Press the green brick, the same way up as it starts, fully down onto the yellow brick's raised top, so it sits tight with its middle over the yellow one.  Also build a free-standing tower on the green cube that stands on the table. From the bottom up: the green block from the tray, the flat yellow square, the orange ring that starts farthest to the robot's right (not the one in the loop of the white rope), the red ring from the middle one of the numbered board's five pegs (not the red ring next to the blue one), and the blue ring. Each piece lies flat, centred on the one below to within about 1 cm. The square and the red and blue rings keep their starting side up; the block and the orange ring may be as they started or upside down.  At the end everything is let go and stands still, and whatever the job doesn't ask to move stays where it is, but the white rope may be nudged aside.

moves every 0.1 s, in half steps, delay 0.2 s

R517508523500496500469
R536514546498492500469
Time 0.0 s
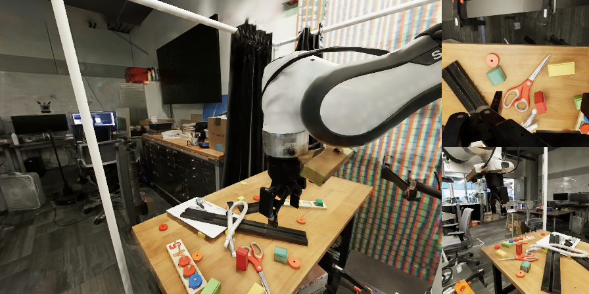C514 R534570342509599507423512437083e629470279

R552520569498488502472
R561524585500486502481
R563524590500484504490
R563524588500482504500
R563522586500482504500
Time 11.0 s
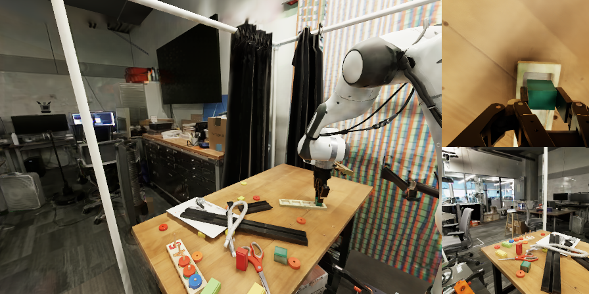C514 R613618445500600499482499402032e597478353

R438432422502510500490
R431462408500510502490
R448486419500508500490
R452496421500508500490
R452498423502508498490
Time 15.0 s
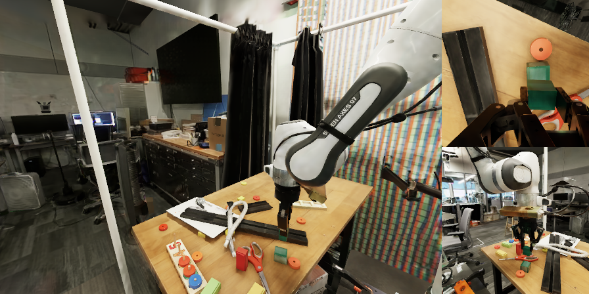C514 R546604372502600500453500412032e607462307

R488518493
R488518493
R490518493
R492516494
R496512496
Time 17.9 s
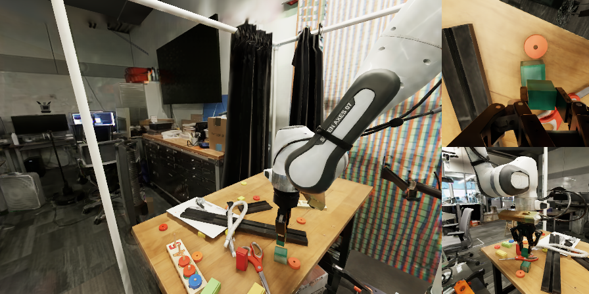C514 R544608371500600499452499412032e604462310

R502538500
R500532500
R500528500
R500526500
R500524500
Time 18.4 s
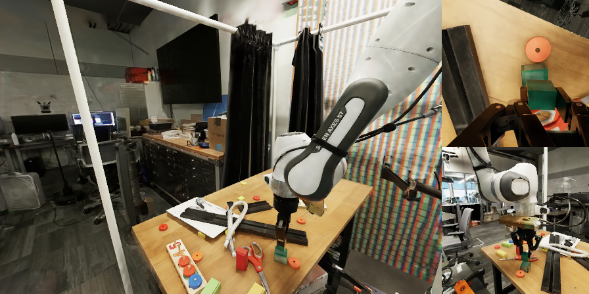C514 R544612371500600499452499412032e600463314

R500522500
R500518500
R500516500
R500514500
R500514500
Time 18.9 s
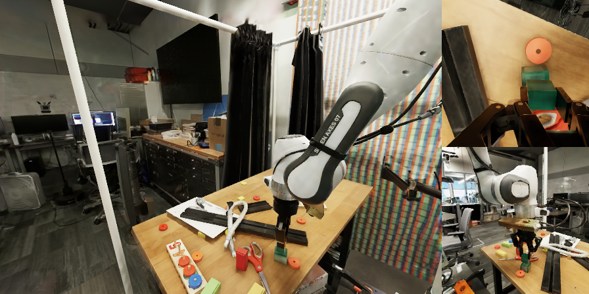C514 R544614371500600499451499413032e599463315

R502514498
R502510498
R502506498
hold
hold
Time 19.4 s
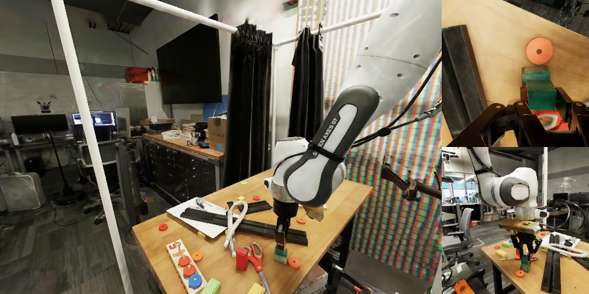C514 R544615371500600499452499413032e597463316

hold
hold
hold
hold
hold
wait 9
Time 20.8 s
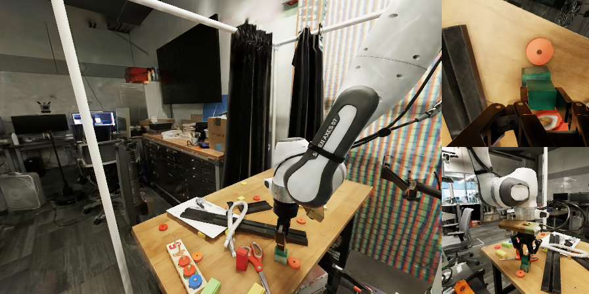C514 R544615371500600499452499412032e597463316

hold
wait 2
R500500500500500498521
R500500500500500498521
R500500500500500498521
R500500500500500498516
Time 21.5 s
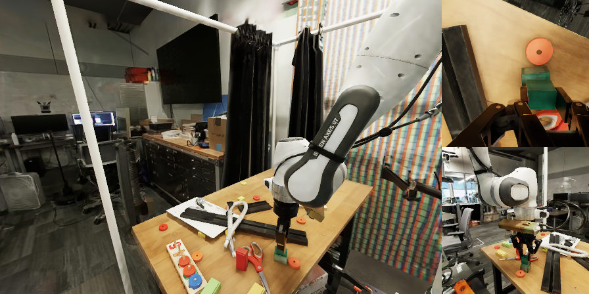C514 R544615371500600500452499412037e597463316

R500500500500500498507
hold
hold
hold
hold
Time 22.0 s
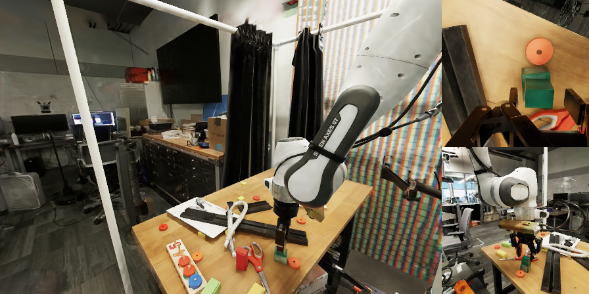C514 R544615371500600500452499412053e597463316

hold
hold
hold
hold
hold
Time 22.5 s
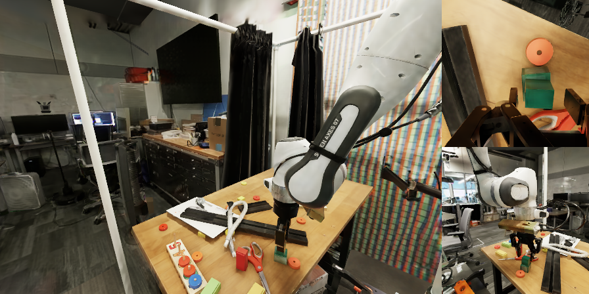C514 R545615371500600500452500412053e597463316

R500490502
R500482502
R500462504
R500442504
R490428538502504502500
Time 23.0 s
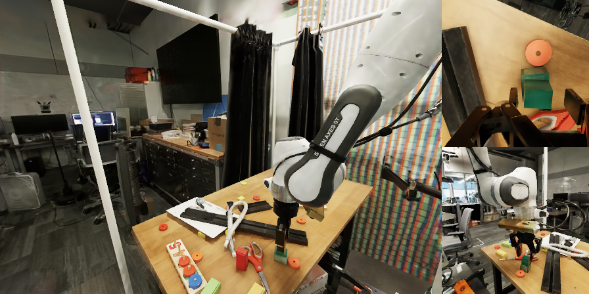C514 R545615370501600499452500412053e598463315

R484420569502508502500
R481442593502510502500
R480470605500510500500
R482496607498510500500
R486514579
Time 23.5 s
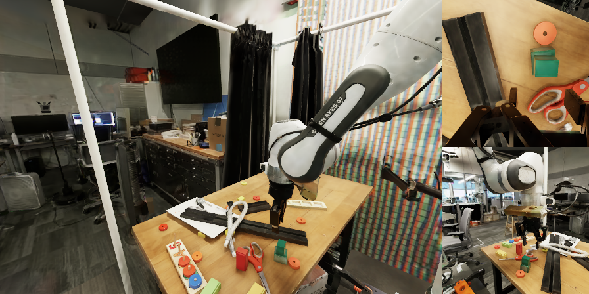C514 R542602379500600500449500414053e603462311

R484524581
R479526585496502498500
R477524599496504498500
R482520579
R481522583496502500500
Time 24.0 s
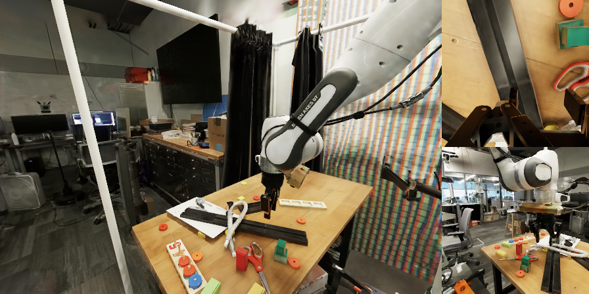C514 R539601394500600501443501418053e597464319

R477522587496502500500
R475522599496502502500
R478520577
R478522581496502502500
R475524587496502502500
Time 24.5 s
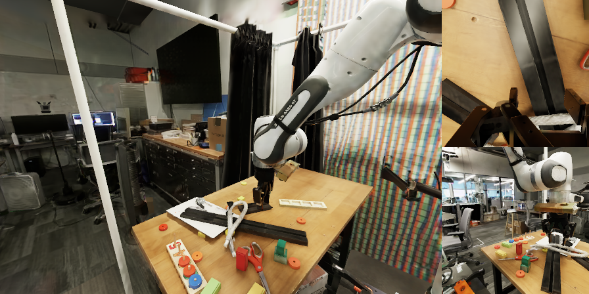C514 R536602409501600501440502420053e590467328

R471522597496504502500
R476522577
R473524583496502504500
R473524587496502504500
R471522599496504504500
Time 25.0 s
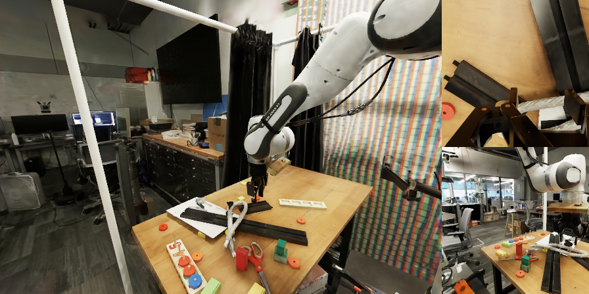C514 R533603420502600501437502423053e585471336

R476522579
R473524583498502502500
R471524589498502502500
R467524598496504504500
R472522579
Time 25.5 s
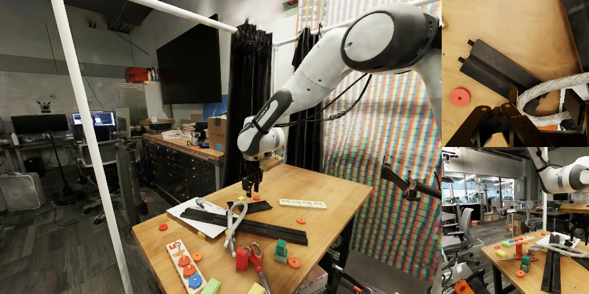C514 R530604435502600501433502426053e580477345

R471526585496504504500
R469528588
R467528594498504504500
R470528578
R472534571
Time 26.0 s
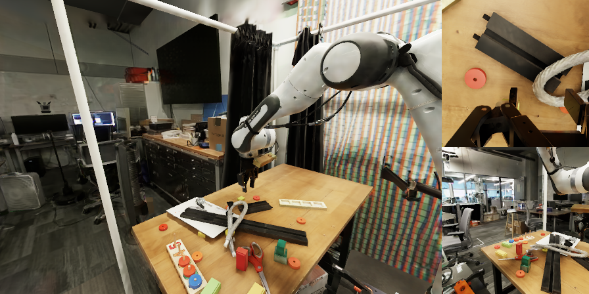C514 R527605447502600501431502428053e576484352

R473538561498502504500
R475536555
R475534549498502504500
R478532543
R478528537
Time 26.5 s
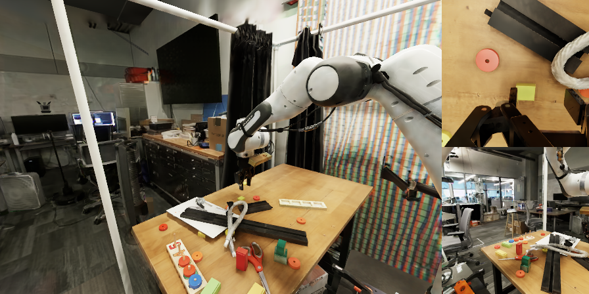C514 R525608458502600501429502430053e573491359

R480526533498502504500
R480524531498502506500
R480524529498504506500
R482524527498504506500
R483522521
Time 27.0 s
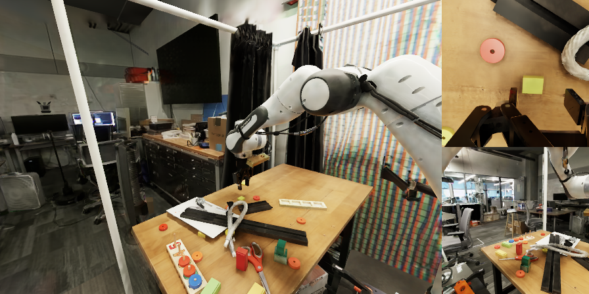C514 R524610463502600501428502430053e571496363

R483520517
R485518511
R485516509
R486516507
R486514507
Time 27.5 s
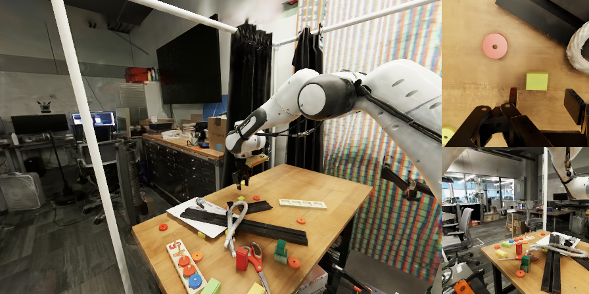C514 R523611465502600500427502431053e571499364

R490514507
R494510506
R498506504
hold
R502498502
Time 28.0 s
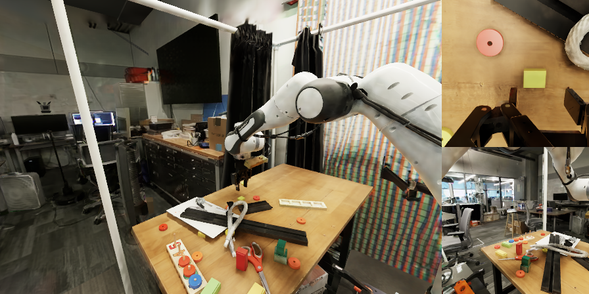C514 R521613465500600499426499432053e570500365

R502496500
R502496498
hold
hold
hold
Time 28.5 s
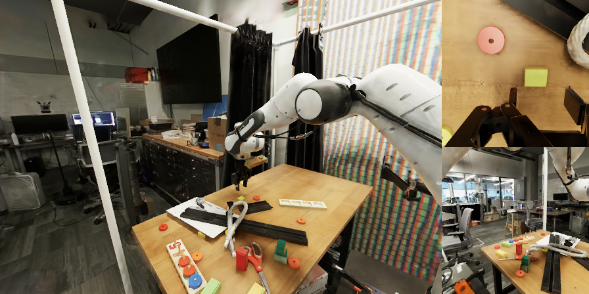C514 R521613466500600500427499431053e570501366

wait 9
R500524496
R498542496
R498548498
R496556502
R494556508
R491552512
R489548511
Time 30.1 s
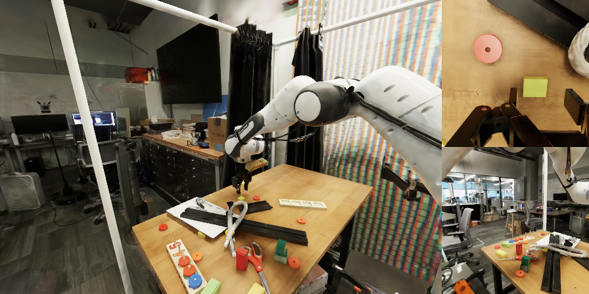C514 R523618464501600497427499431053e570503366

R489538513
R487534513506498502500
R487532513506498502500
R487532513506498502500
R487532515506498502500
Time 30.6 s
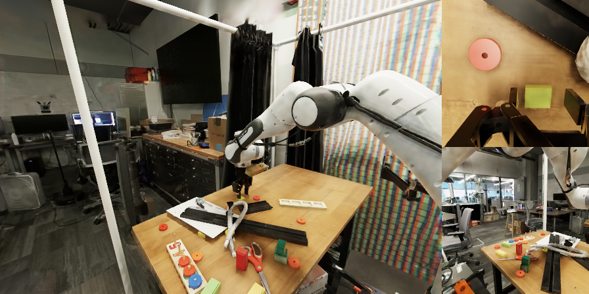C514 R523624463502600497427499431053e569505367

R489532515506500504500
R489526517506500504500
R489522515504500504500
R489516515
R489514515
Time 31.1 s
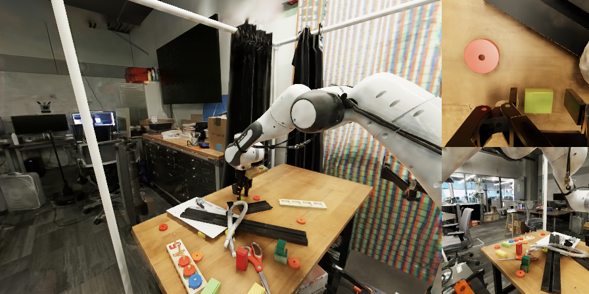C514 R523626463502600497427499431053e568506368

R489514517504500504500
R489514517504500504500
R489514515
R491510514
R493506510
R496502506
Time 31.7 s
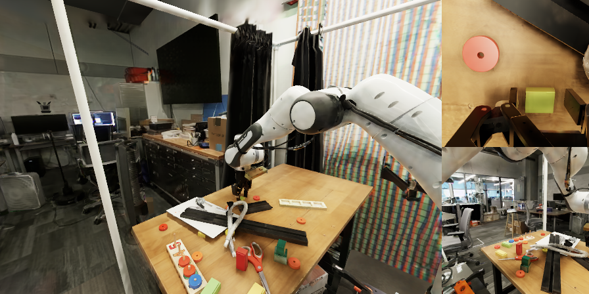C514 R522628464501600499427499431053e568507368

R498498504
hold
hold
hold
R502500496
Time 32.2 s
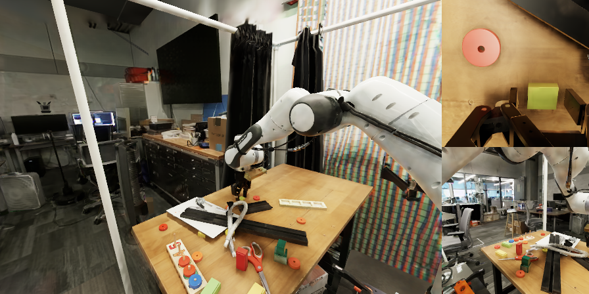C514 R521628466500600499427499431053e568509369

R502500496
R502500496
R502500496
R502500496
R502500496
R502500496
R502500496
R502500496
R502500496
R502500496
R502500496500500498460
R502500496500500498460
R502500496500500498460
R502498496500500498460
R500498498500500498467
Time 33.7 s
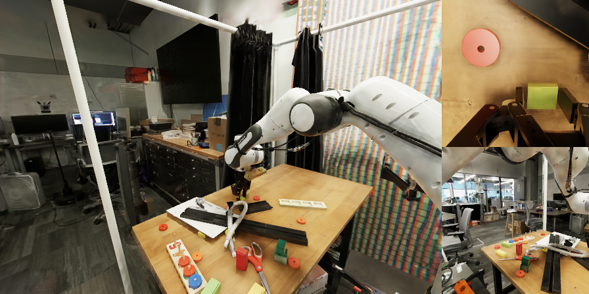C514 R521628466500600499427499431033e568509369

R500498498500500498467
R500498498500500498467
hold
hold
R504498500
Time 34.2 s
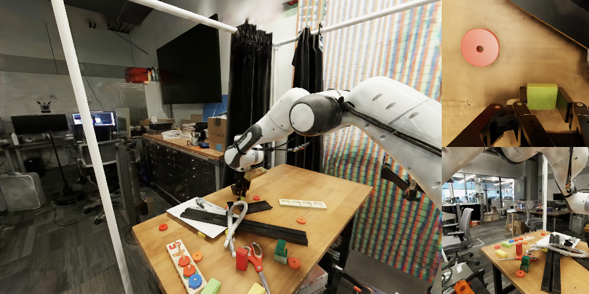C514 R521628465500600499428499431033e568509369

R506498500
R506498500
R506498500
R504498500
R504498500
R504490500
R502482500
R500464500
R498448500
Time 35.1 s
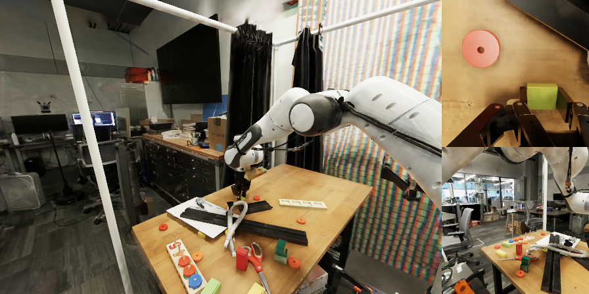C514 R521628465501600499428500431033e568508369

R501418476
R507392454
R514406425
R519426403
R526452389
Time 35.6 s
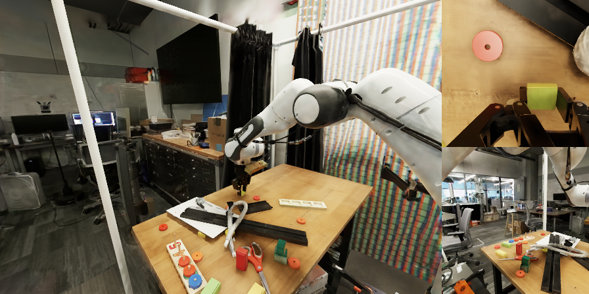C514 R522617464501600499428500431033e570502366

R521474413
R521484417
R520488419506500504490
R523488411506500504490
R516488429506500504490
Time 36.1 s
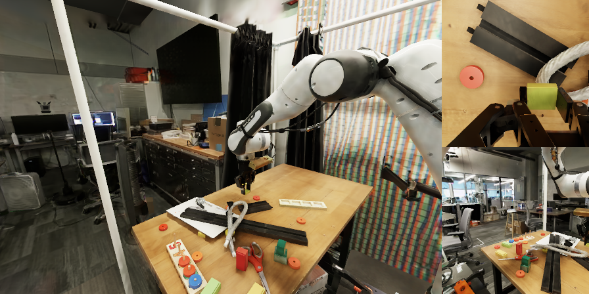C514 R526610447502600497428499431033e574487355

R516484427506500504490
R514482423508502504490
R517482413508502504490
R512484431508502504490
R512482429508500504490
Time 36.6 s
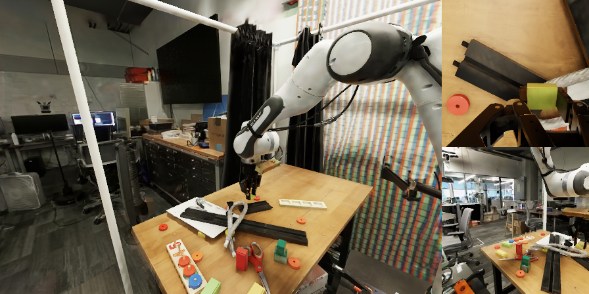C514 R530609434502600496428499431033e578479347

R514480427508500504490
R517480417506500504490
R512482435506502504490
R512482433508502506490
R512482429508502506490
